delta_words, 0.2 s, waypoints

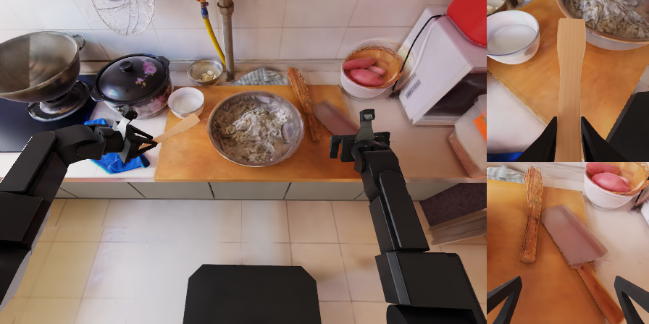R 312 523 377, 11 56 82, 99 -15 -3, 99. L -278 520 369, 58 67 47, 63 -1 -78, 24. Base. Camera 658, -1 87 50, 100 1 0

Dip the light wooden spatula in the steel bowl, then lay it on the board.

R close 1 L up 5 near 2 tipaway 0 close 24 B500500500
